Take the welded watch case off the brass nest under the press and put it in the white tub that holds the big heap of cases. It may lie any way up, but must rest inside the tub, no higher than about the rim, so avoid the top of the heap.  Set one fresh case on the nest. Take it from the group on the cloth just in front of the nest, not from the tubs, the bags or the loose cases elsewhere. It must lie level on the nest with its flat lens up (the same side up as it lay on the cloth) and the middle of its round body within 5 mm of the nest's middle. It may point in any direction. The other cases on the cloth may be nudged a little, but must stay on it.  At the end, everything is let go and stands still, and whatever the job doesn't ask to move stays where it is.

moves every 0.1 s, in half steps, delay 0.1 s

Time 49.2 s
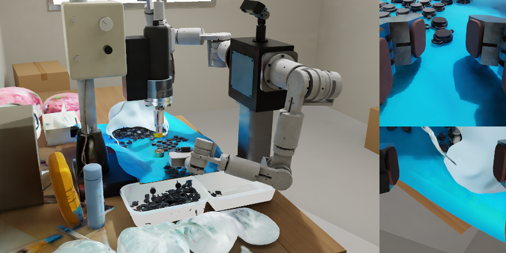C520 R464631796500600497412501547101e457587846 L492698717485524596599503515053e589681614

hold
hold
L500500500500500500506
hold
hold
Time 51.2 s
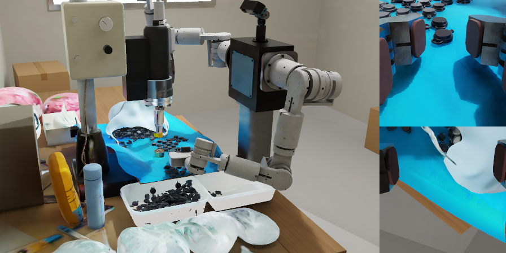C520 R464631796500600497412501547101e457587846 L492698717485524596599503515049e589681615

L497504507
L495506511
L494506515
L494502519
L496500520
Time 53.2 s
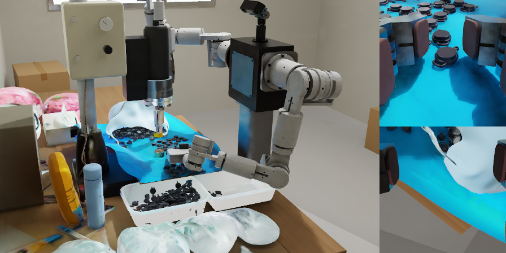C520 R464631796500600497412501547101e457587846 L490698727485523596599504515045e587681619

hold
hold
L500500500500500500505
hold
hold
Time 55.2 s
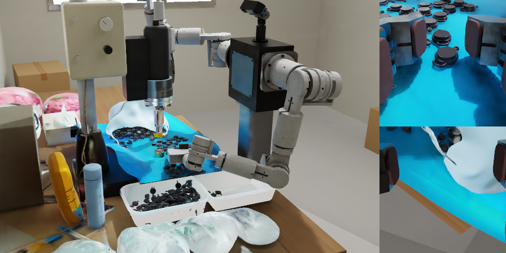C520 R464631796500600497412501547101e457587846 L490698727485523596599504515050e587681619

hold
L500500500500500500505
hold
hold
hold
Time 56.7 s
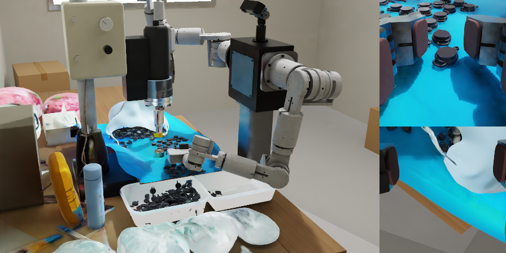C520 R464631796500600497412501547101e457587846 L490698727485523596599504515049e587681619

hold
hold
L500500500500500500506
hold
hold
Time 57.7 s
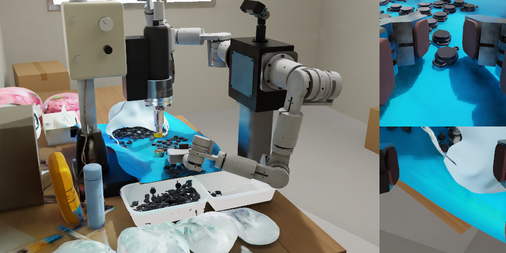C520 R464631796500600497412501547101e457587846 L490698727485523596599504515043e587681619

L500500500500500500507
hold
hold
hold
L500500500500500500507
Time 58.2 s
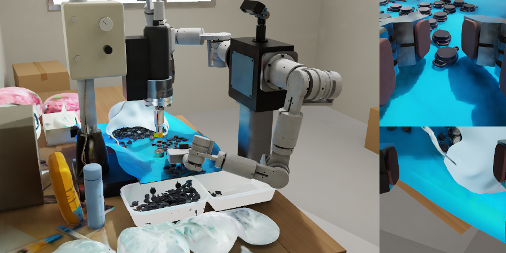C520 R464631796500600497412501547101e457587846 L490698727485523596599504515045e587681619

hold
hold
hold
L500498500500500500507
hold
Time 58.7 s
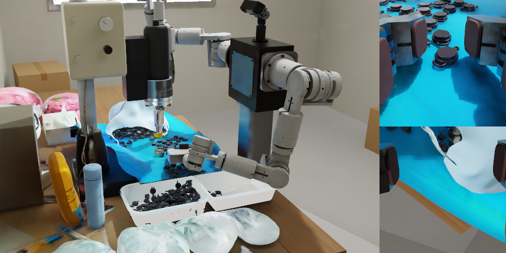C520 R464631796500600497412501547101e457587846 L490698727485523596599504515049e587681619

hold
hold
L500500500500500500506
hold
hold
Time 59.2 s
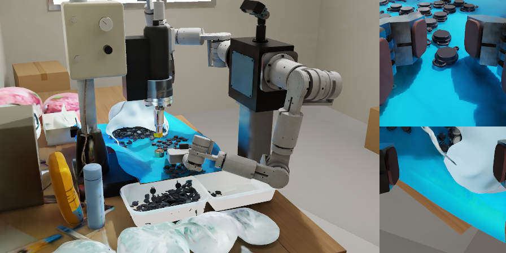C520 R464631796500600497412501547101e457587846 L490698727485523596599504515047e587681619

hold
L500500500500500500507
hold
hold
hold
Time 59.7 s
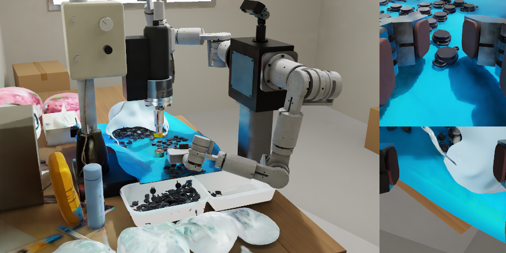C520 R464631796500600497412501547101e457587846 L490698727485523596599504515044e587681619

L500500500500500500505
hold
L502498486
L504498469500500500507
L504498465500500500507
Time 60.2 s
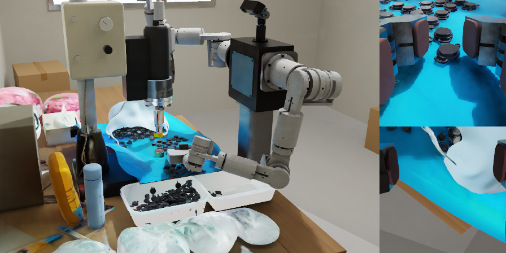C520 R464631796500600497412501547101e457587846 L489698725484523596599503515048e587681618

L503496467
L502504479
L501510492500500500506
L501512498
L500514500
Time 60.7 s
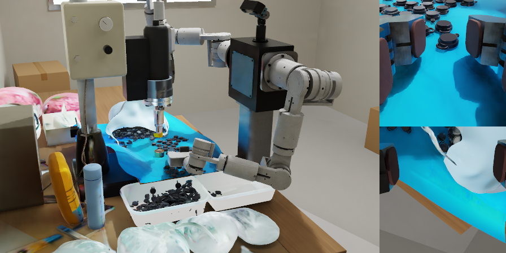C520 R464631796500600497412501547101e457587846 L490698720484523596599504515050e588680615

L500508506
L499502513500500500505
L498500521
L497502527
L500510535
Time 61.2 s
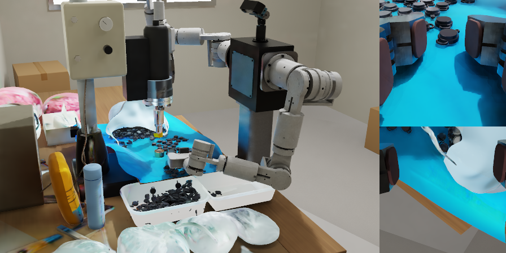C520 R464631796500600497412501547101e457587846 L490699720484523596599503515050e588680615

L502502527
L500500500500500500506
L500500500500500500500
L503514497
L503504493
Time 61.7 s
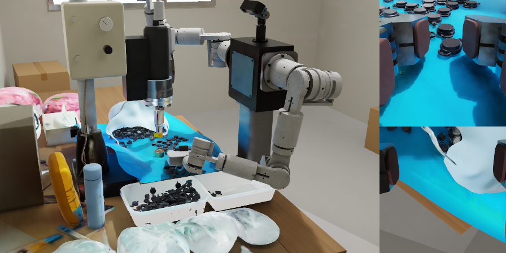C520 R464631796500600497412501547101e457587846 L489699723484523596599503516043e587681617

L502500496500500500507
hold
hold
L500500500500500500506
hold
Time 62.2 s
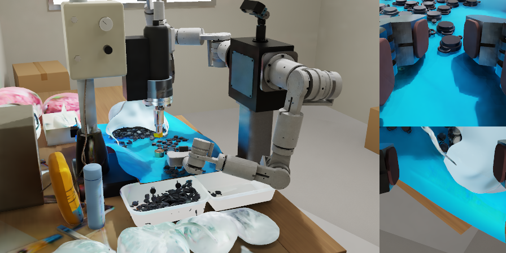C520 R464631796500600497412501547101e457587846 L489699723484523596599503516046e587681617

hold
hold
L500500500500500500507
hold
hold
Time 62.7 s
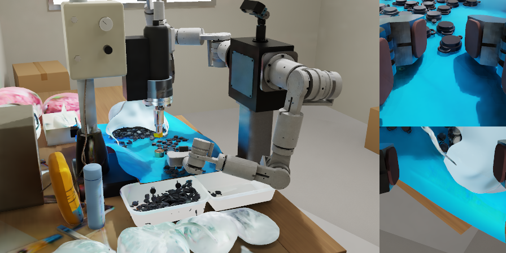C520 R464631796500600497412501547101e457587846 L489699723484523596599503516050e587681617

hold
L500500500500500500506
hold
hold
hold
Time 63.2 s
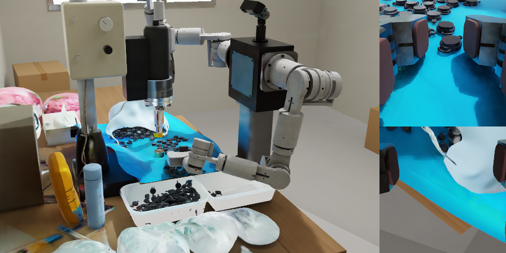C520 R464631796500600497412501547101e457587846 L489699723484523596599503516046e587681617

L500500500500500500507
hold
hold
hold
L500500500500500500507
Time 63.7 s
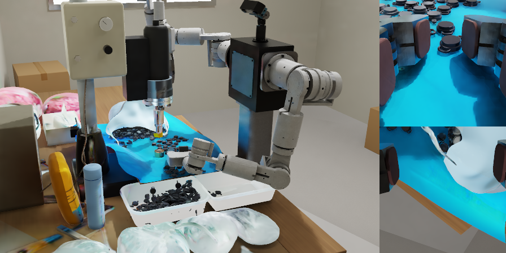C520 R464631796500600497412501547101e457587846 L489699723484523596599503516046e587681617

hold
hold
hold
L500500500500500500505
hold
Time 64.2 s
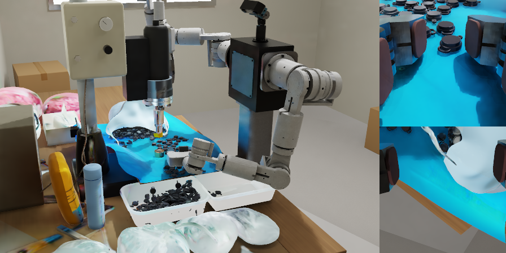C520 R464631796500600497412501547101e457587846 L489699723484523596599503516049e587681617

hold
L500500500500500500505
hold
hold
hold
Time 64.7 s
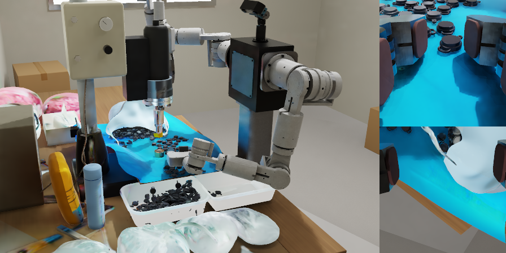C520 R464631796500600497412501547101e457587846 L489699723484523596599503516048e587681617

L500500500500500500505
hold
hold
hold
L500500500500500500506
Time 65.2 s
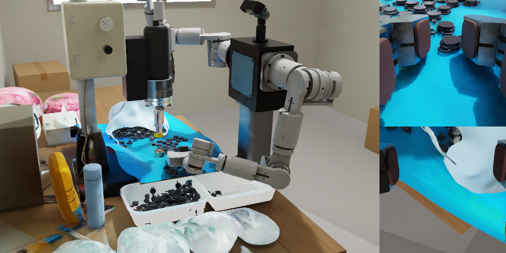C520 R464631796500600497412501547101e457587846 L489699723484523596599503516042e587681617

hold
hold
hold
L500500500500500500507
hold
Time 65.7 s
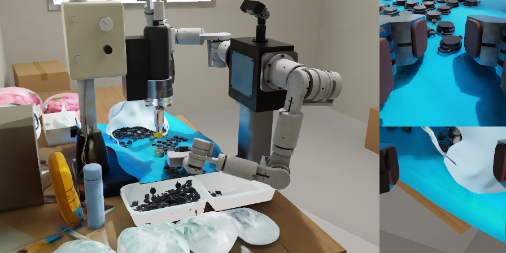C520 R464631796500600497412501547101e457587846 L489699723484523596599503516049e587681617

hold
hold
L500500500500500500507
hold
hold
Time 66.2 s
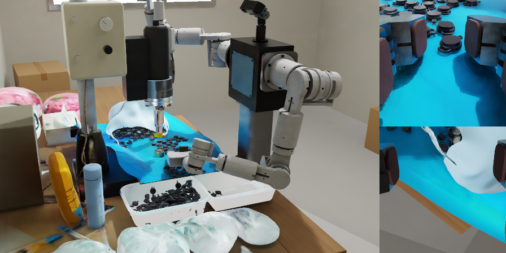C520 R464631796500600497412501547101e457587846 L489699723484523596599503516047e587681617

hold
L500498500500500500505
hold
hold
L500500500500500500505
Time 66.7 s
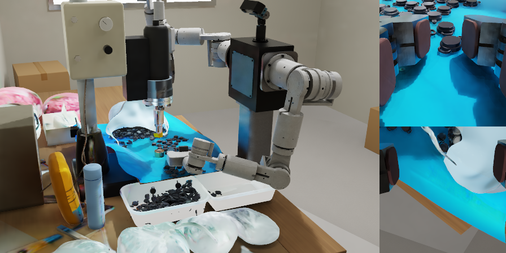C520 R464631796500600497412501547101e457587846 L489699723484523596599503516044e587681617

hold
hold
hold
L500500500500500500505
hold
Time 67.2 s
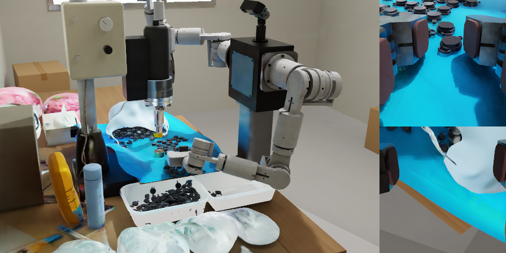C520 R464631796500600497412501547101e457587846 L489699723484523596599503516048e587681617

hold
hold
L500500500500500500506
hold
hold
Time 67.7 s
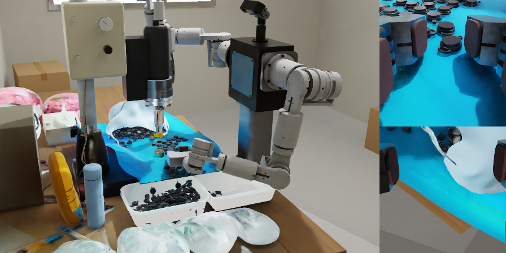C520 R464631796500600497412501547101e457587846 L489699723484523596599503516048e587681617

hold
L500500500500500500507
hold
hold
hold
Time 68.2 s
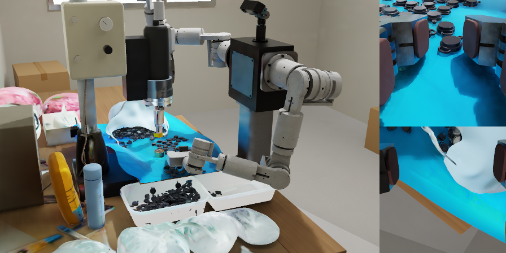C520 R464631796500600497412501547101e457587846 L489699723484523596599503516045e587681617

L500500500500500500507
hold
hold
hold
L500500500500500500506
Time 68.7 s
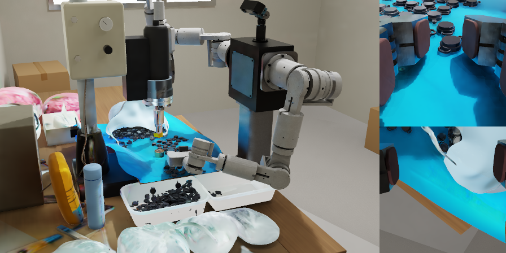C520 R464631796500600497412501547101e457587846 L489699723484523596599503516047e587681617

hold
hold
L500500500500500500505
hold
hold
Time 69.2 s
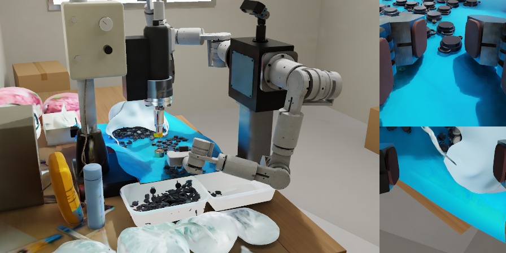C520 R464631796500600497412501547101e457587846 L489699723484523596599503516048e587681617

hold
L500500500500500500507
hold
hold
hold
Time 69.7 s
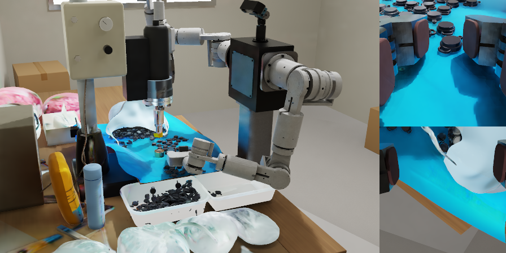C520 R464631796500600497412501547101e457587846 L489699723484523596599503516044e587681617

L500500500500500500506
hold
hold
hold
L500500500500500500506
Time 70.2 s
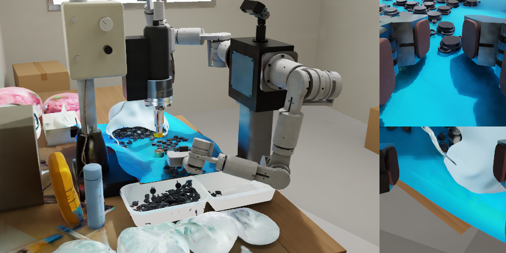C520 R464631796500600497412501547101e457587846 L489699723484523596599503516043e587681617

hold
hold
hold
L500500500500500500506
hold
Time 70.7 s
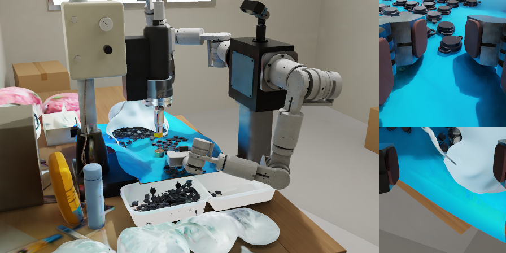C520 R464631796500600497412501547101e457587846 L489699723484523596599503516049e587681617

hold
hold
L501500503500500500505
L501500507
L503500512
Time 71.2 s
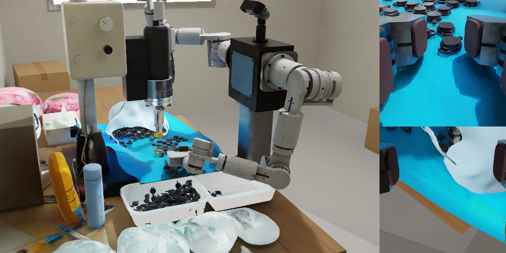C520 R464631796500600497412501547101e457587846 L489699723484523596599504516046e587681617

L505502515500502500505
L503502512
L501500507
L500500504
hold
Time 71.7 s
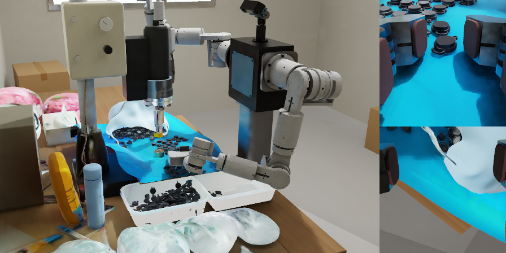C520 R464631796500600497412501547101e457587846 L490699725485524596599503515048e587681617

hold
hold
L502500501500500500505
hold
hold
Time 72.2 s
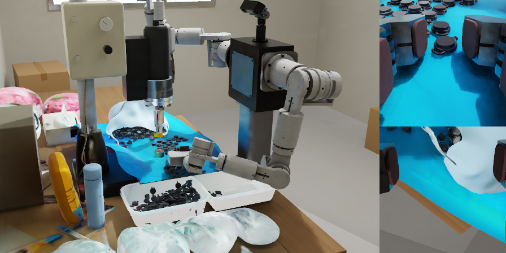C520 R464631796500600497412501547101e457587846 L490699725485524596599503515047e587681617

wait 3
L498500504
L499498508
L500498506
hold
L500500500500500500484
L500500500500500500484
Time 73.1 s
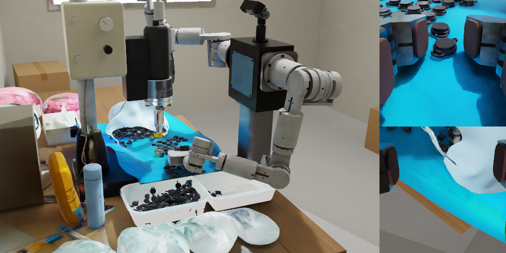C520 R464631796500600497412501547101e457587846 L490699726485524596599503515038e587681618

hold
hold
hold
hold
hold
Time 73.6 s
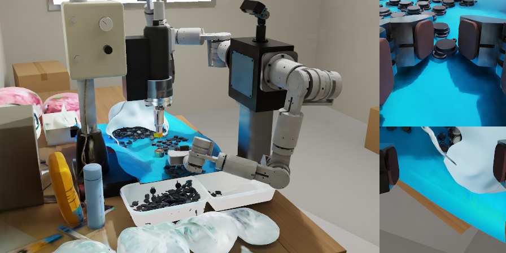C520 R464631796500600497412501547101e457587846 L490699726485524596599503515029e587681618

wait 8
L500492500
L500486500
L496476494
L494470489
L488468482
L483470478
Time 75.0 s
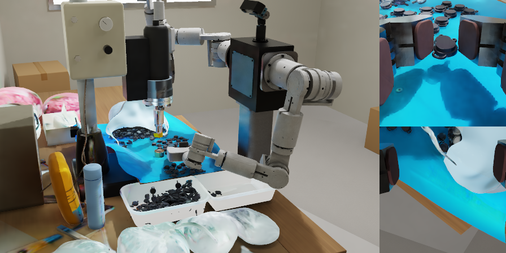C520 R464631796500600497412501547101e457587846 L489694725485523596599503515029e585680617

L470476474499498502500
L457482473e468484478
L443488471500496500500e461480479
L431490469500494500500
L423490476500492500500
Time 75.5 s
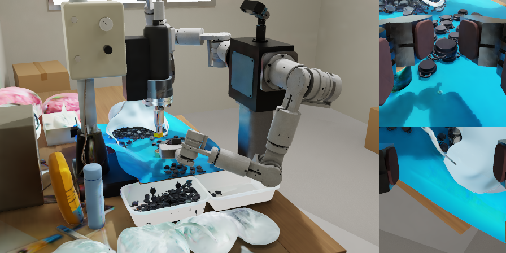C520 R464631796500600497412501547101e457587846 L479689719483523596599504517029e578676613

L419492487500490500500
L448496500
L478500506
L490502504
L493504501
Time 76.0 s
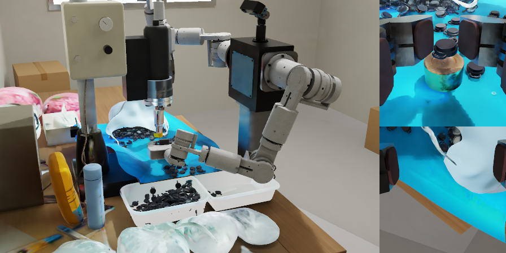C520 R464631796500600497412501547101e457587846 L466688716478523595597503522029e570672613

L497502501
Le498496488
Le498496488
hold
hold
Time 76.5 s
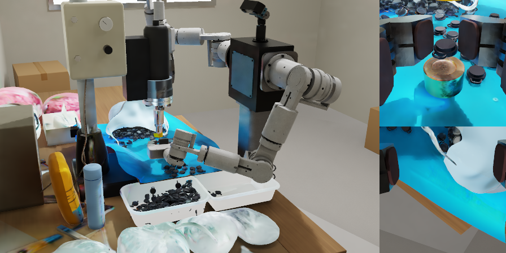C520 R464631796500600497412501547101e457587846 L465688718478523595598503522029e569672613

hold
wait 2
L499504502
L499510502
L501516503
L501518503
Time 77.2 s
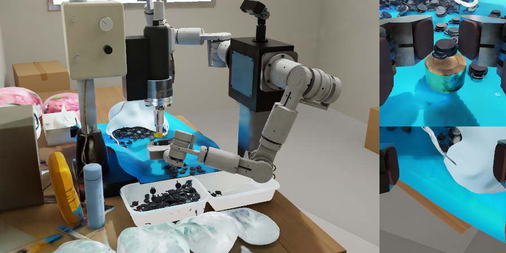C520 R464631796500600497412501547101e457587846 L465690717478523595598504522029e570672613

L501516503
L499514502
L499506502
Le500498489
Le500498489
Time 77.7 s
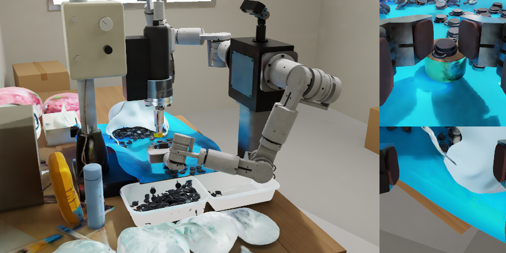C520 R464631796500600497412501547101e457587846 L465693718478523595598504522029e570672613

hold
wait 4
L500502500
L499502497
hold
L498502499
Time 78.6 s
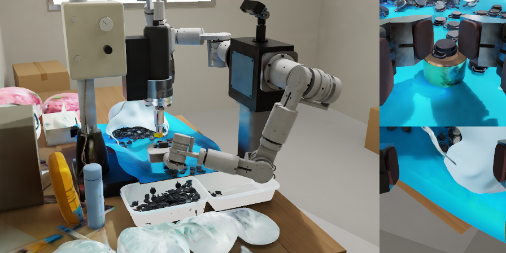C520 R464631796500600497412501547101e457587846 L465693718478523595598503522029e570672612

hold
hold
L501500498500500500523
L500500500500500500523
L500500500500500500506
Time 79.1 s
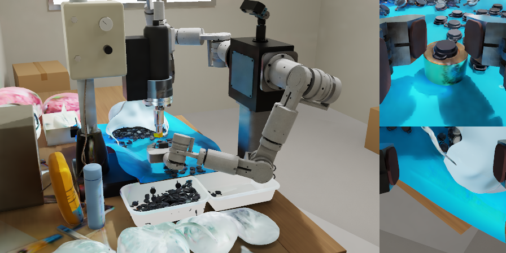C520 R464631796500600497412501547101e457587846 L465693718478523595598503522045e570672612

hold
hold
L500500500500500500505
L500500500500500500505
hold
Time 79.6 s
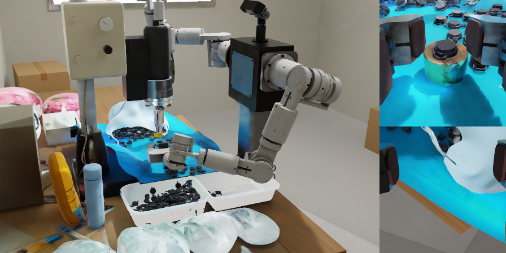C520 R464631796500600497412501547101e457587846 L465693718478523595598503522051e570672612

hold
L498500499500500500505
hold
hold
hold
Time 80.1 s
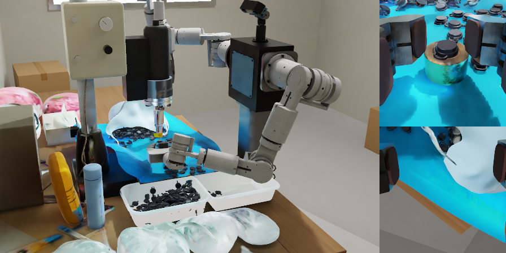C520 R464631796500600497412501547101e457587846 L465693718478523595598504522047e569672612

L500500500500500500506
hold
hold
hold
L500500500500500500506
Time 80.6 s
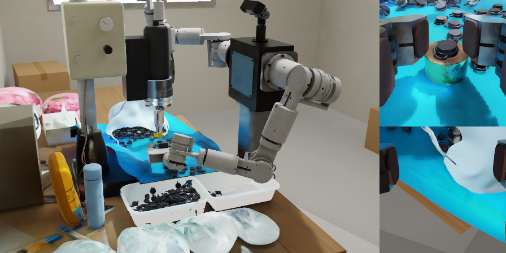C520 R464631796500600497412501547101e457587846 L465693718478523595598504522048e569672612

hold
hold
hold
L500502500500500500507
hold
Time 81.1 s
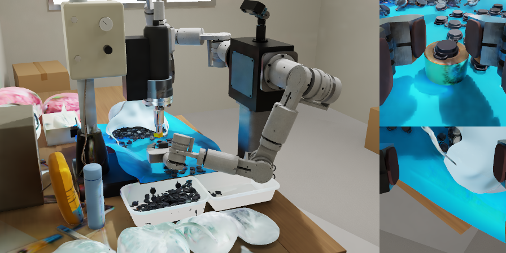C520 R464631796500600497412501547101e457587846 L465693718478523595598504522051e569672612

hold
hold
L500500500500500500506
hold
hold
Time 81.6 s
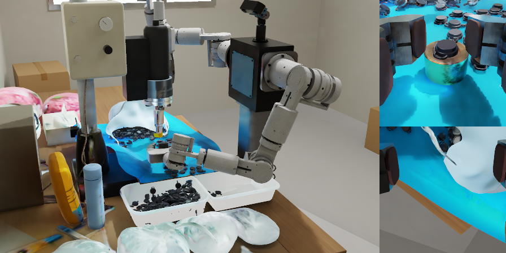C520 R464631796500600497412501547101e457587846 L465693718478523595598504522048e569672612

hold
L500500500500500500505
hold
hold
L500500500500500500506
